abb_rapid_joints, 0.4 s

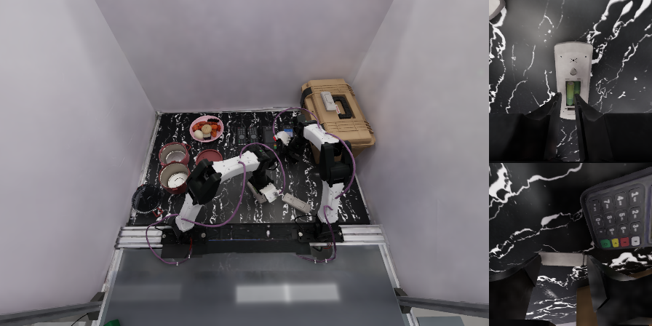R joints 9 118 90 -55 -11 -56, 395 -241 34, 8 19 -98, 92 -40 0, 61. L joints -56 122 98 -68 21 96, 208 -41 51, -30 -19 -94, -50 87 -2, 18. Camera -179 32 952, 50 0 -86, -1 -100 0
T_ROB_R: MoveAbsJ [9.1,118.2,90.0,-54.8,-11.1,-56.1], vmax, fine, tool0;
T_ROB_R: g_MoveTo 61.1;
T_ROB_L: MoveAbsJ [-55.5,121.5,98.4,-68.4,20.5,95.8], vmax, fine, tool0;
T_ROB_L: g_MoveTo 18.3;

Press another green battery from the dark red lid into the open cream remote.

T_ROB_R: g_MoveTo 55.6;
T_ROB_L: MoveAbsJ [-57.5,120.9,99.8,-70.4,18.5,93.5], vmax, fine, tool0;
T_ROB_L: g_MoveTo 0.0;
